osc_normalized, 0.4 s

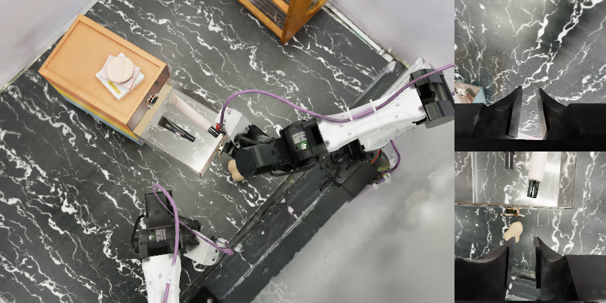R 195 -76 138, 67 16 -73, 26 -97 2, 28. L 195 166 90, 2 -17 -98, -44 88 -16, 22. Camera 46 119 1264, 14 -15 -98, -71 -70 0

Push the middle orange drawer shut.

[0.218, 0.098, -0.066, -0.005, -0.034, -0.003, 0.40, 0.000, 0.000, 0.000, 0.000, 0.000, 0.000, 0.52]
